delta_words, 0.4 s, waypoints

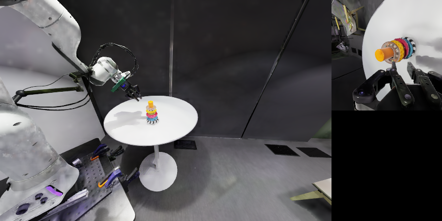R -211 286 705, 63 77 -5, -77 63 8, 27. Camera 498, 0 49 87, 100 1 0

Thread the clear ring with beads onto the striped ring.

R left 1 up 2 away 1 tipnear 1 close 1
